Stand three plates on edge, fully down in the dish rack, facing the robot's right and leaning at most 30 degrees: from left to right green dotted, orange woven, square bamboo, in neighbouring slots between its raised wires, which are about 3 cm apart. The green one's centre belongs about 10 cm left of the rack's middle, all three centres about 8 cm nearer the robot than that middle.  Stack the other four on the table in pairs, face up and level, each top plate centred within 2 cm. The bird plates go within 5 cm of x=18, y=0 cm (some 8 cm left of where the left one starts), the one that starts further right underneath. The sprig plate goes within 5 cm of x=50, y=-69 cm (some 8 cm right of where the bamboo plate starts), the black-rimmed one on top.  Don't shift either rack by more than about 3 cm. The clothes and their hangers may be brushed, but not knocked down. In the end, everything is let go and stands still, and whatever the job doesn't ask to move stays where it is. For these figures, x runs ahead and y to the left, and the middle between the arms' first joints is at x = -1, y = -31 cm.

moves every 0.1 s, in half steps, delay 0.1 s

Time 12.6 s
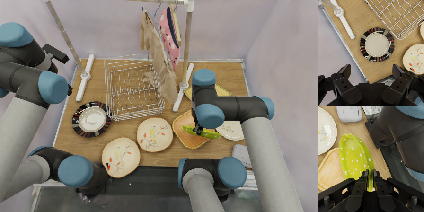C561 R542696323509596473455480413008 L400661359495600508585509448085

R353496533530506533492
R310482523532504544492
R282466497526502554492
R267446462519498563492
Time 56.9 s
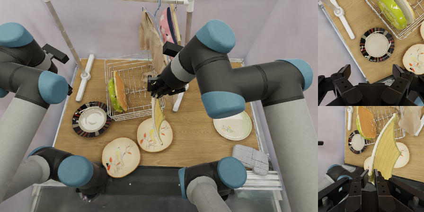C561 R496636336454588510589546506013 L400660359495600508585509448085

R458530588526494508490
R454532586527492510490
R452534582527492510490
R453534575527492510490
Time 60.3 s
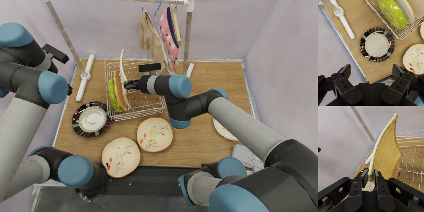C561 R464669370428555543569549553013 L400660359495600508585509448085

R497526502
R501524502501500497490
R500524500
R500526500501502495490
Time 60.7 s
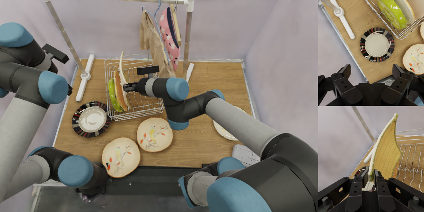C561 R463672370429555544570548553013 L400660359495600508585509448085

R498528501501502495490
R496530500501502493490
R496532500501500493490
R495534499501500490490
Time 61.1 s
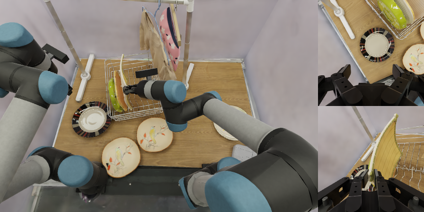C561 R463677370431557544572545553013 L400660359495600508585509448085

R496534500501500490490
R495534499501500490490
R494532501502502492490
R496530500502502492490
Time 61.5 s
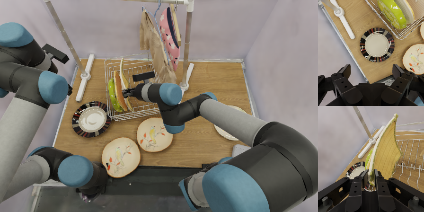C561 R461683369434561544574541554013 L400660359495600508585509448085

R496528500501502493490
R497524499
R497520499500500496490
R501512502501500497514
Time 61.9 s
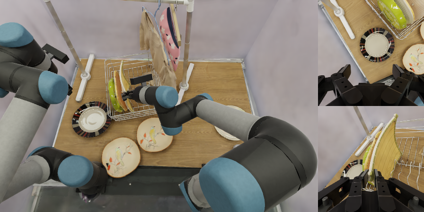C561 R460687369436563545575538553013 L400660359495600508585509448085

R505506504501500497506
R508504507502500499519
R509506508500500500510
R509504504500500500517
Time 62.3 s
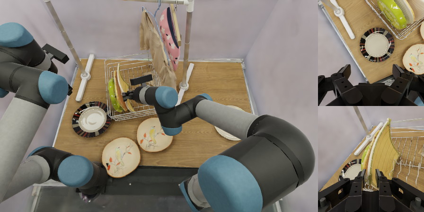C561 R461688369437563545576537554026 L400660359495600508585509448085

R507500501500502500507
R510494494500502500505
R514490492
R519486489
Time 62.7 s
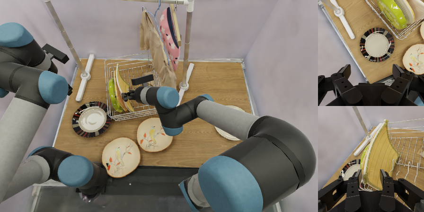C561 R462688369437563546576537554038 L400660359495600508585509448085

R519484489
R521482488
R519482489
R517482490
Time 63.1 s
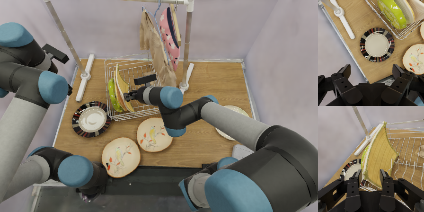C561 R465684367437563546576537554038 L400660359495600508585509448085

R514480492
R514478492
R512476493
R509484495
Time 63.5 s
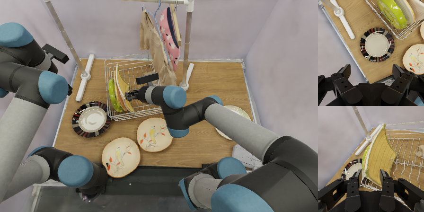C561 R467680365437563546576537554038 L400660359495600508585509448085

R504492500
hold
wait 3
R527510499500502496500
R586538490499510489500
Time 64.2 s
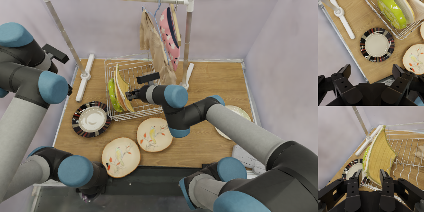C561 R468680365437563546576537553038 L400660359495600508585509448085

R653578473498518480500
R683610453497522479500
R664618444495520480500
R608590455495514487500
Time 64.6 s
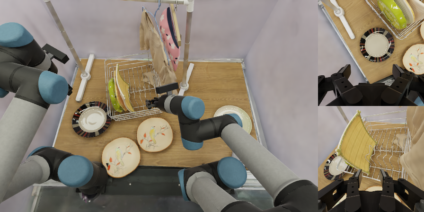C561 R494694360449570551585529545038 L400660359495600508585509448085

R547544478496508493500
R512514493
hold
hold
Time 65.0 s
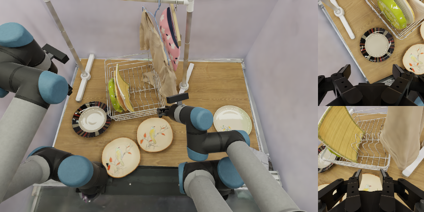C561 R503702355455573552588526540038 L400660359495600508585509448085

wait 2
R510506506499502498500
R542520522497508490500
R588538542493516479500
R641556553486522467500
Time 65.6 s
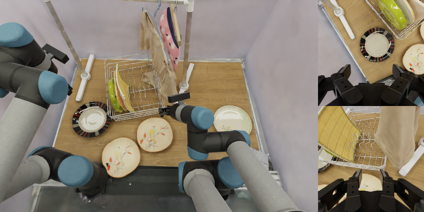C561 R508704358459575552590524537038 L400660359495600508585509448085

R681568551477526460500
R715576534469528458500
R735578504460526458500
R744574467452524460500
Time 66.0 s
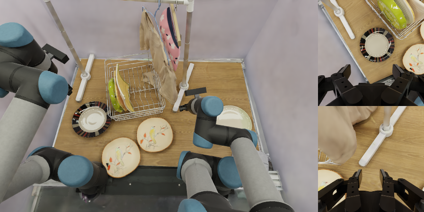C561 R541717365486589544598505520038 L400660359495600508585509448085

R734566429444520467500
R711556398441518478500
R681544377441514490500
R648532368444510499500
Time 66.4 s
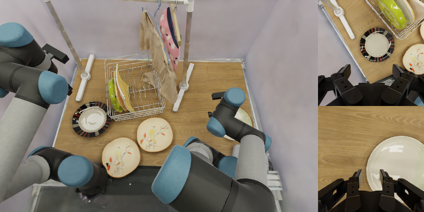C561 R581729352507599511599492508038 L400660359495600508585509448085

R612522369450506505500
R580512386459504509500
R552506410471504510500
R530500444483502507500
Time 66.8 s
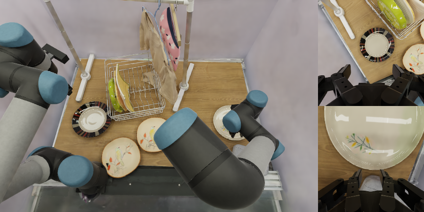C561 R600733329504598481600497506038 L400660359495600508585509448085

R516500475493500504500
R506498494
R504498500
R503496501
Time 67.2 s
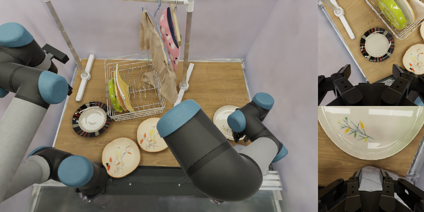C561 R603733324501597476600501506038 L400660359495600508585509448085

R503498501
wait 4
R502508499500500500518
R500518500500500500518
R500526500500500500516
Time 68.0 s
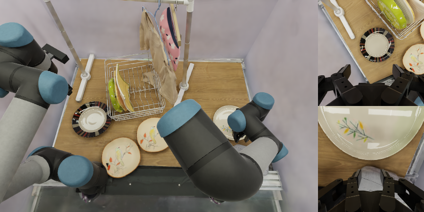C561 R603734324501597476600500506052 L400660359495600508585509448085

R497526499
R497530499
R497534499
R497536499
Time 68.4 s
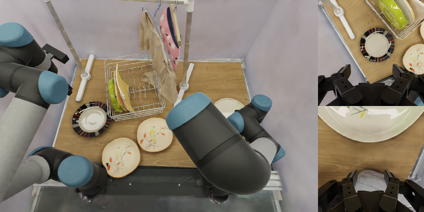C561 R603738325502597476600500506056 L400660359495600508585509448085

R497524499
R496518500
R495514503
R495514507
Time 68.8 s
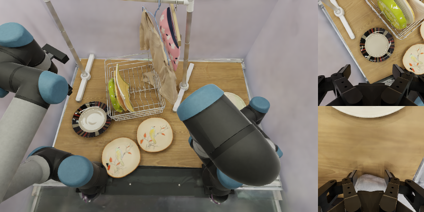C561 R604742325501597476600500506056 L400660359495600508585509448085

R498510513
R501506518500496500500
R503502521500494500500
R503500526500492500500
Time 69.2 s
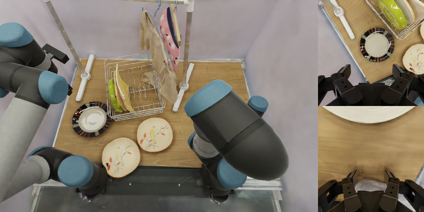C561 R604744328502597476600500508056 L400660359495600508585509448085

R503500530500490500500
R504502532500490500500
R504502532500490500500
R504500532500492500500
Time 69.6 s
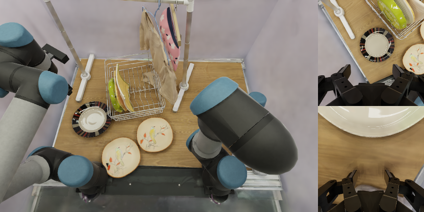C561 R605744332503597476599500513056 L400660359495600508585509448085

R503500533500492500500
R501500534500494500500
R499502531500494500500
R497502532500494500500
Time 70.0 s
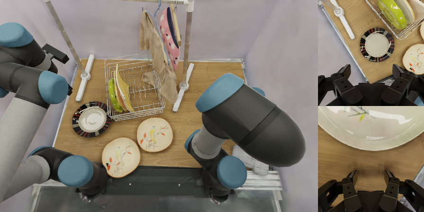C561 R605744338505597476598500517056 L400660359495600508585509448085

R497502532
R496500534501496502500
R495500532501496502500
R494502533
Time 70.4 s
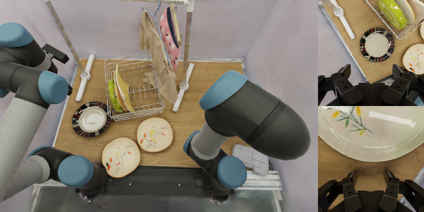C561 R605744344505597476598500520056 L400660359495600508585509448085

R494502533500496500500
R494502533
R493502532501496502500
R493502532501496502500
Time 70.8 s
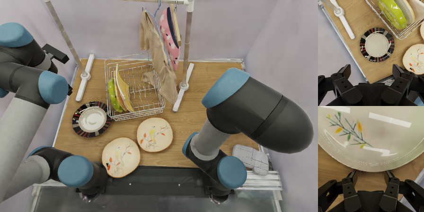C561 R605744350506597476597499523056 L400660359495600508585509448085

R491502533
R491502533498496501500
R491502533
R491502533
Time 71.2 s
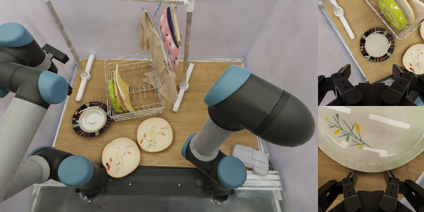C561 R604744355506597476597500525056 L400660359495600508585509448085

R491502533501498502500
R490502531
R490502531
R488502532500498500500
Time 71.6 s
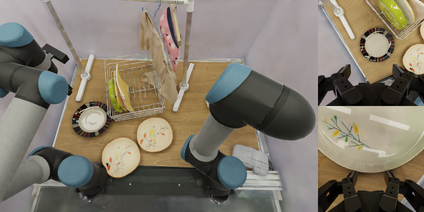C561 R603744362507597476596500526056 L400660359495600508585509448085

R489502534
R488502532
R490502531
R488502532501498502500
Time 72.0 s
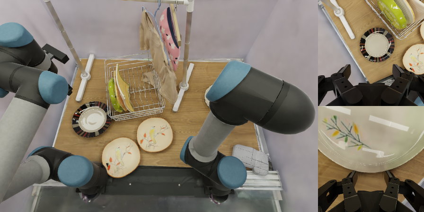C561 R602743367507597476596499527056 L400660359495600508585509448085

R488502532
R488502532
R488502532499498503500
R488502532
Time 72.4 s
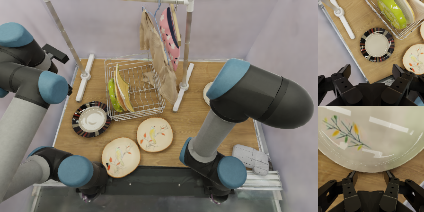C561 R600743372507597477596499528056 L400660359495600508585509448085

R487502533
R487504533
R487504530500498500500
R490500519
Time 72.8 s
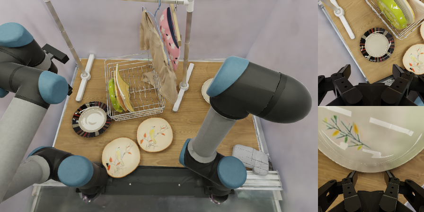C561 R599743378507597477596500529056 L400660359495600508585509448085

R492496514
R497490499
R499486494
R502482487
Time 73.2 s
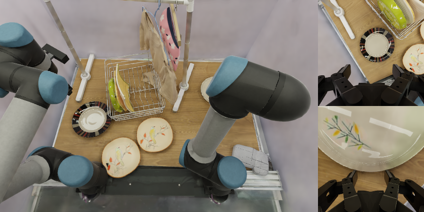C561 R598742380508597476595500530056 L400660359495600508585509448085

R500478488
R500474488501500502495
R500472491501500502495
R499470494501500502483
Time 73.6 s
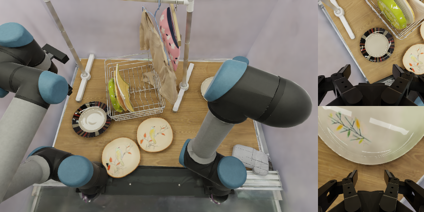C561 R599738378508597477595500530053 L400660359495600508585509448085

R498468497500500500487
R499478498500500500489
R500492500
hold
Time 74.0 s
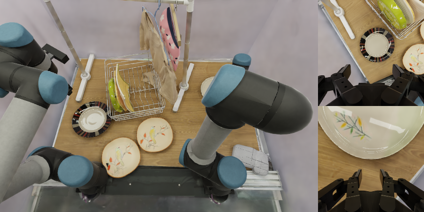C561 R599734378508597477595500530038 L400660359495600508585509448085

hold
R481496499504498500500
R434484496513494495500
R370472486527488491500
R315464467541480491500
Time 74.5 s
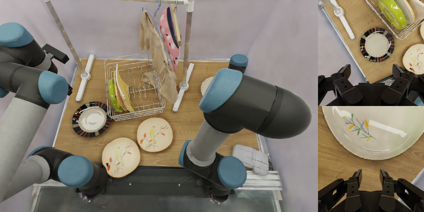C561 R592732377510598482595496532038 L400660359495600508585509448085

R290464442550476495500
R293470420553474500500
R318478406549476505500
R359488410539480508500
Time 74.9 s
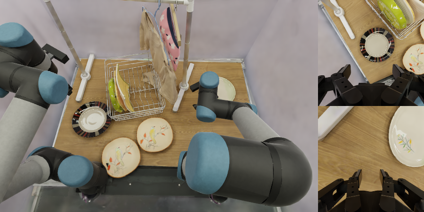C561 R557726367514598513589482542038 L400660359495600508585509448085

R411494436525486507500
R460500470512494505500
R488502491
R496502498
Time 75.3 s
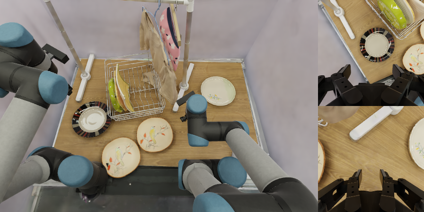C561 R542724357509595529586478546038 L400660359495600508585509448085

R496502498
R496502498
hold
hold
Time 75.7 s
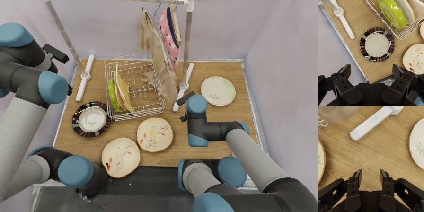C561 R541724356509595529586478546038 L400660359495600508585509448085

hold
R491502500499492498500
R470500503501476495500
R438500505503450489500
R403500504506426483500
R374502498509408476500
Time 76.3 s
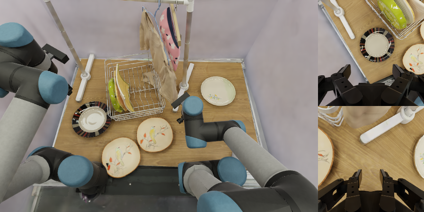C561 R534725357506595531574474562038 L400660359495600508585509448085

R351504486513396474500
R337506468516388472500
R332510448516386472500
R336512430519390473500
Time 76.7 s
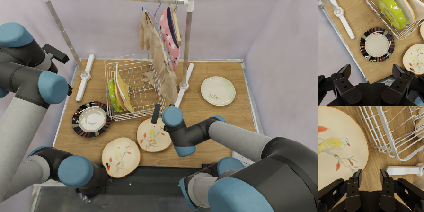C561 R507726353497591540517461590038 L400660359495600508585509448085

R351512419519400477500
R376512419519414480500
R408510431517434486500
R442508455513460490500
